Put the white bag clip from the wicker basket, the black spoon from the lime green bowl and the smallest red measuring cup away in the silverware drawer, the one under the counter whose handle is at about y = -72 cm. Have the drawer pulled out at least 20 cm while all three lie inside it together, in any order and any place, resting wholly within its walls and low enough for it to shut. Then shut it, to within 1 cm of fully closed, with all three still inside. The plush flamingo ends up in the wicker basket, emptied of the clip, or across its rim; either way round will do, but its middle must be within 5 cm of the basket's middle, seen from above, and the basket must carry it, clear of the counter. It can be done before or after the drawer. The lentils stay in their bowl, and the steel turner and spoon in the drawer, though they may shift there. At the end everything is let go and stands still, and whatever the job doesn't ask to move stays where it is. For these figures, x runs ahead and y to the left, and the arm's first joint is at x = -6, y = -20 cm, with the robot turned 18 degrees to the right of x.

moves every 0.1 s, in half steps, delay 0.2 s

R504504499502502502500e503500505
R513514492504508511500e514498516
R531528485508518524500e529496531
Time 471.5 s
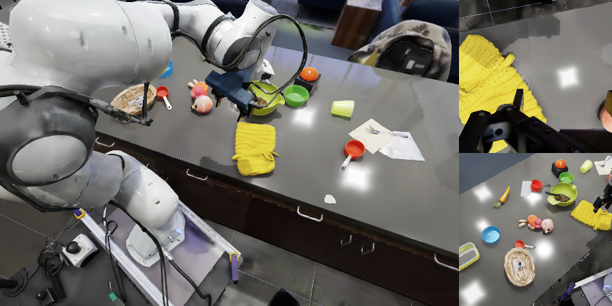C557 R501640383475597499419480555088e436548300

R555546474516530539500e551494551
R581560462524542550500e574494567
R609570449534552556500e601498577
R638574435544564556500e625506579
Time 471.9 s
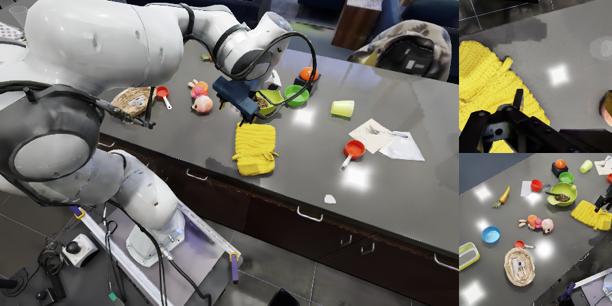C557 R505645380463592509431466563088e441547303

R663576415551574549500e645518570
R686580386556582539500e661530554
R702584352556588527500e671544535
R708590314555594513500e674558514
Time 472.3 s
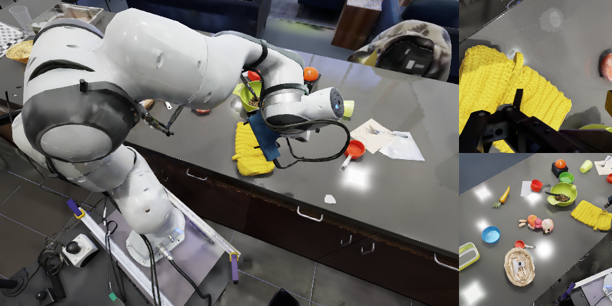C557 R526657367453574547469436570088e456549311

R650564362536564506500e629548504
R639566338531564497500e623554489
R633568315526568490500e616560474
R629574274523576481500e614568459
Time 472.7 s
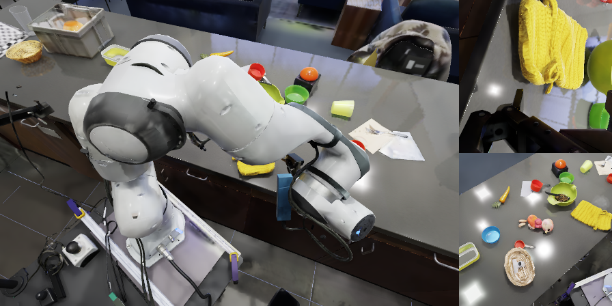C557 R551670340477559578502420560088e476555311

R590556318514554486500e587556465
R568556312511550483500e578556458
R556548329505544483500e567554460
R550542342503540482500e557550462
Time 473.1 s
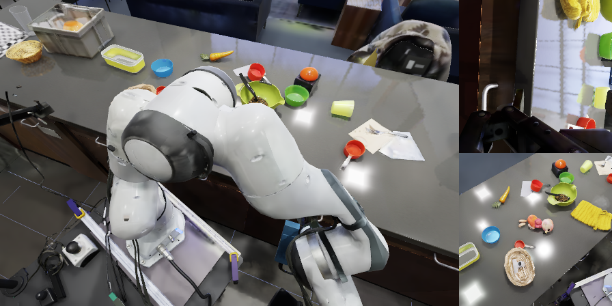C557 R565680310511552584516415551088e488562306

R532532375502530486500e545542469
R522518427502516490500e531528481
R517504468501506494500
R517496495
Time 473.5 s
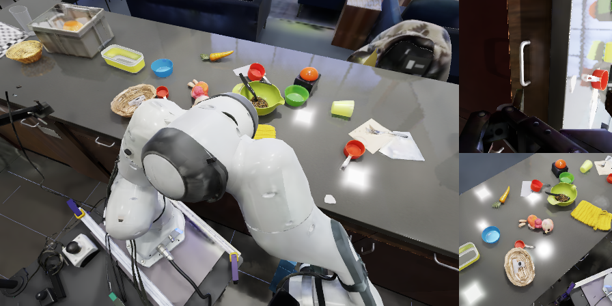C557 R569686289530551580520414547088e494567302

R516492501
R512492502
R510494500
R508496499
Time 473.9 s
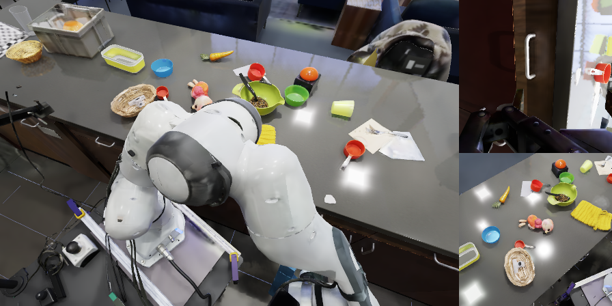C557 R570687288531551580519414548088e496568301

R504498499
hold
hold
hold
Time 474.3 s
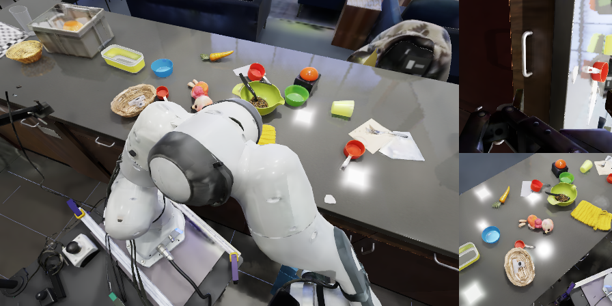C557 R571686288531550581518414547088e496568301

hold
hold
hold
R507522517500500500460
R515544535500500500460
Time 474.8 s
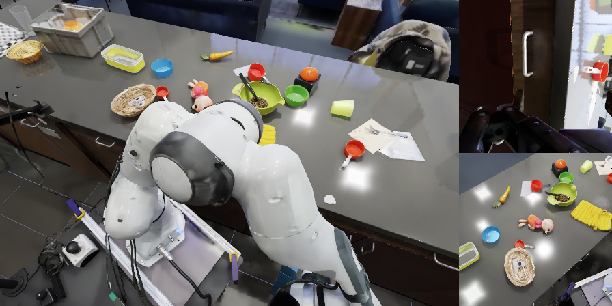C557 R571686288531550581518414547088e497569301

R520568552500500500460
R517564547500498502462
R517572547498500502472
R521574544498500502482
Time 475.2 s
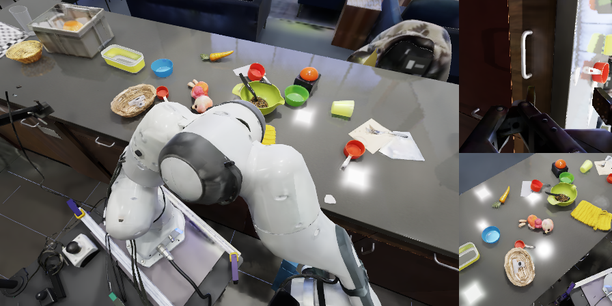C557 R573691294531549582518413545056e500572303

R527578547496502501492
R523564536
R524568540
R525570545
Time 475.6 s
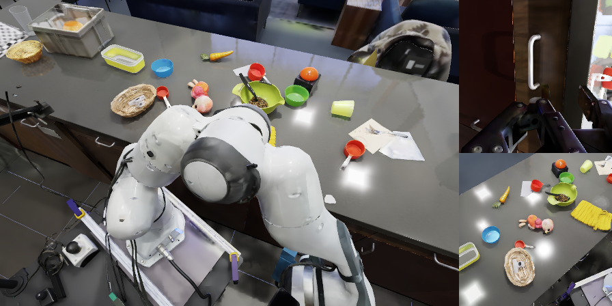C557 R576701301531549582518413545037e505577305

R529576549
R522564540
R522562542
R522556540
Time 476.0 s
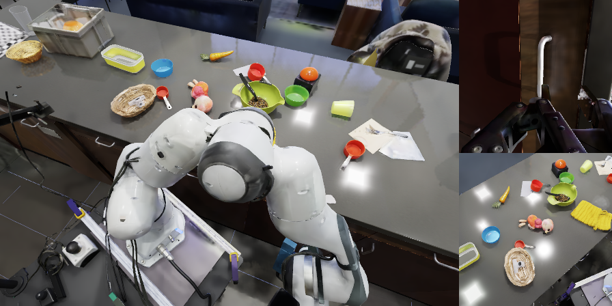C557 R579710308531549582518413545037e509582308

R524550540
R522544538
R519538531
R516532525
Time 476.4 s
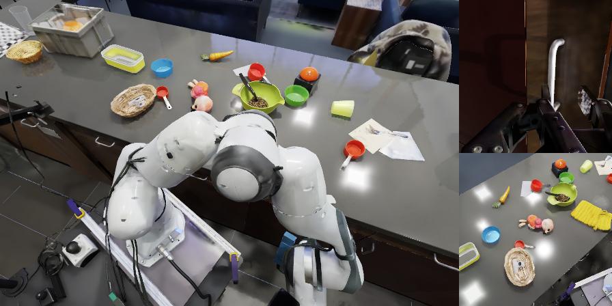C557 R581716315531549582518413545037e512586310

R513526518
R512522516
R510520516
R510518516
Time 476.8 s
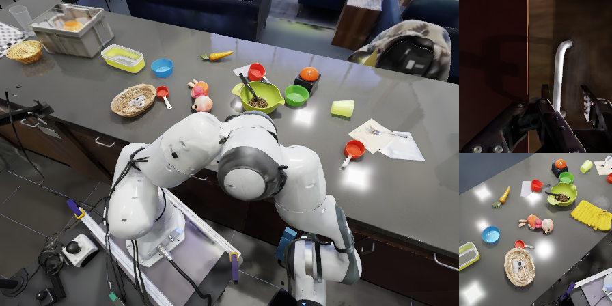C557 R583720318531549582518413546037e513589312

R510518516
R510518514
R509514509
R505512505
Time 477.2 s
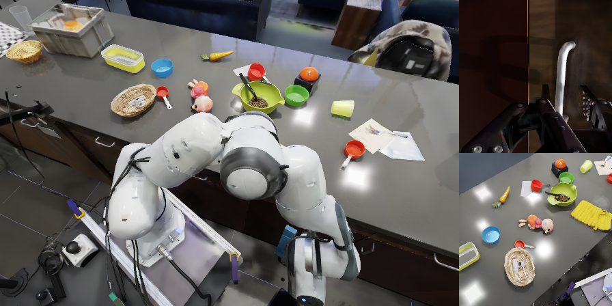C557 R584721321531549582518413545037e514590312

R504510503
R504508501
R504508501
R504508501
R504504503
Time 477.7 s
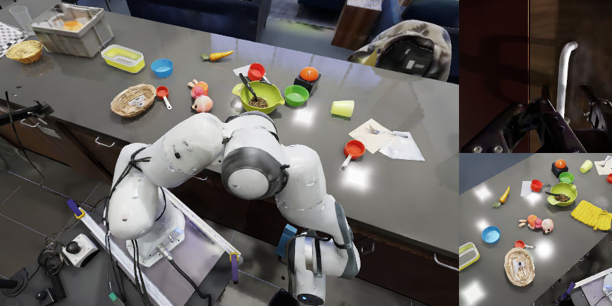C557 R584722321531549581518413546037e514590313

hold
hold
R501494496
R501494496
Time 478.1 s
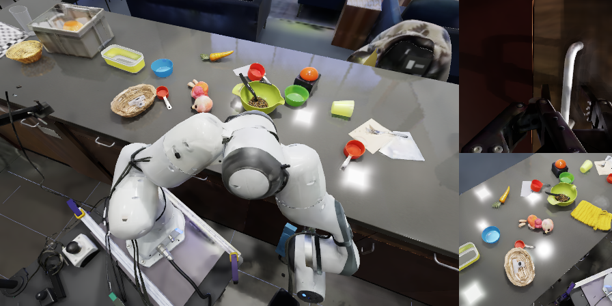C557 R584723322531551581518414547037e514590313

R500494498
R500494502
R499494504
R497496504
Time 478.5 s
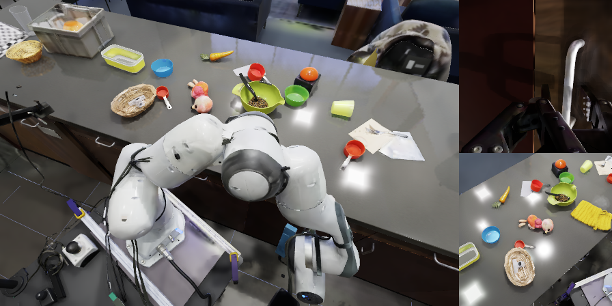C557 R585723321531550580519414547037e514590312

R498496502
R496498501
R496500501
R494500501
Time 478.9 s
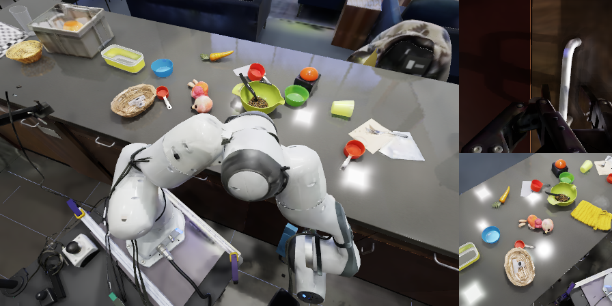C557 R585723321532550581518413547037e514590312

R494500501
R494500501
R496500499
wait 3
R498500500500498500462
R498500500500498500462
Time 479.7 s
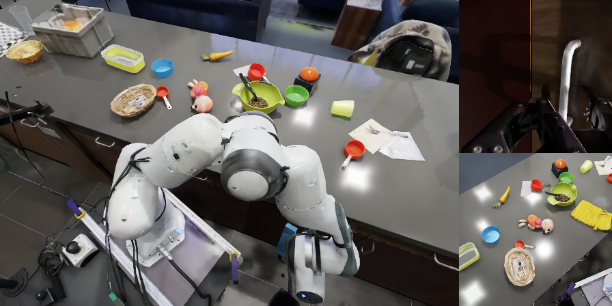C557 R585723321532550581519413547037e514590312

R498502500500498500465
R498500500500500500475
R500500500500500500485
R500498502500500500490
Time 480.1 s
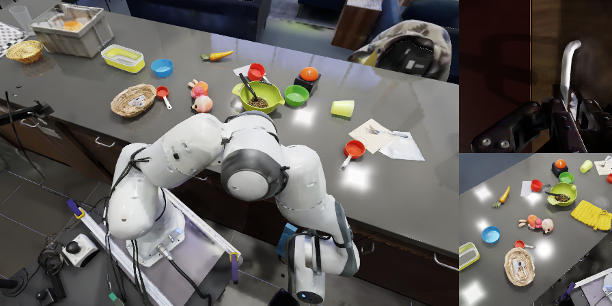C557 R584723321531551580519414547010e514590312

R500498502500500500490
R500498502500500500490
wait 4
R496498489
R492498476
R480498448
R470498422
R466498411
R460498396
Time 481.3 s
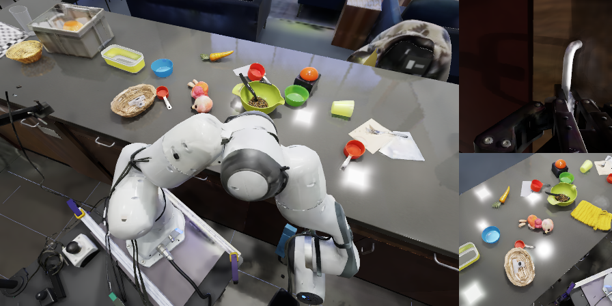C557 R584723319531551580519414548010e514590311

R458498392
R460498396
R460498398507498497490
R461498401507498497490
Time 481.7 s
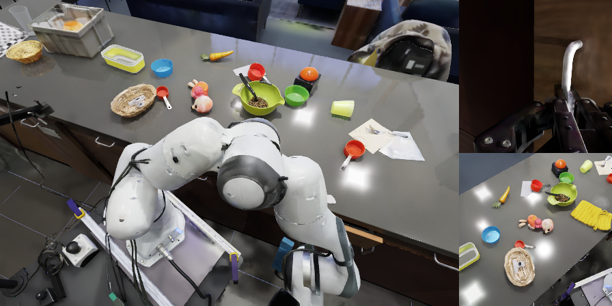C557 R578723305531553579520415549010e514590306

R464498407507496497490
R464498407507496497490
R463498405507496497490
R464498407507496497490
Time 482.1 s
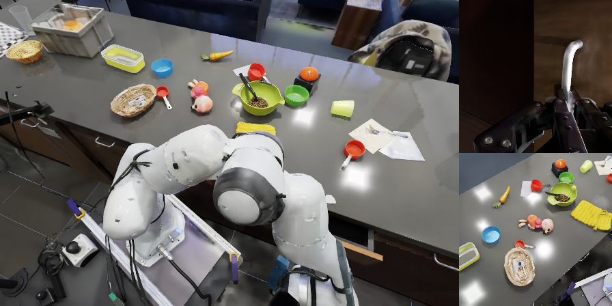C557 R573723291532553579520415549010e514592299

R463498405507496497490
R463498405507496497490
R464498409507496497490
R473498429507496497490
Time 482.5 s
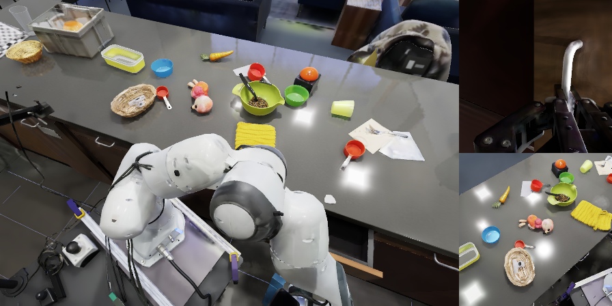C557 R568723278532553579520415549010e513594293

R475498439507496497490
R480498450507496497490
R483498457506494499490
R484498461506494499490
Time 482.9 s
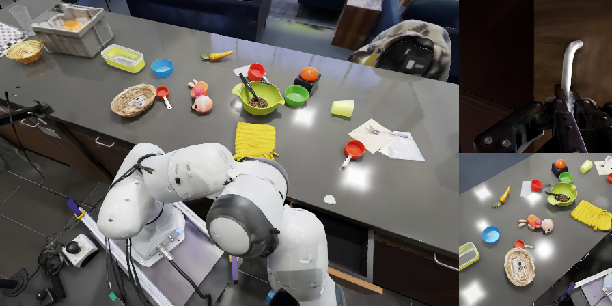C557 R564723269533553578520415549010e513596288

R486498463506494499490
R487498468507494497490
R487498468507496497490
R487498470507496497490
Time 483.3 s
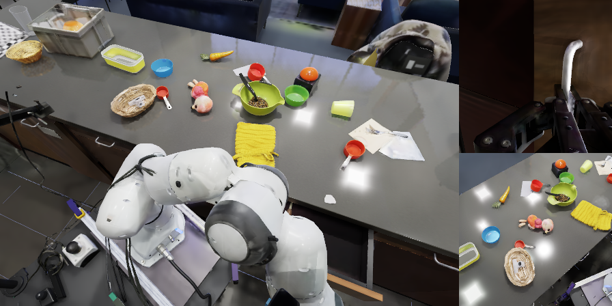C557 R563723265532553579520415549010e513597285

R489498470507496497490
R488498472507496497490
R490498476507496497490
R493498483507496497490
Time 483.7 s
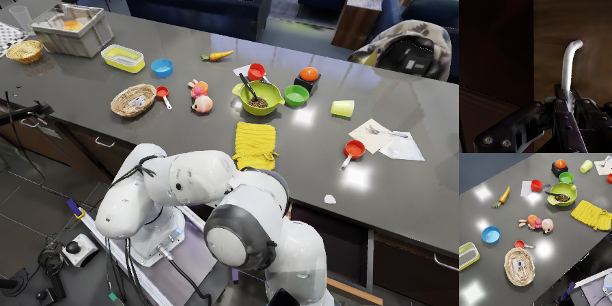C557 R562723262532552579520415548010e513598284

R494498487507496497490
R496498489507496497490
R495498491504496499490
R495498491
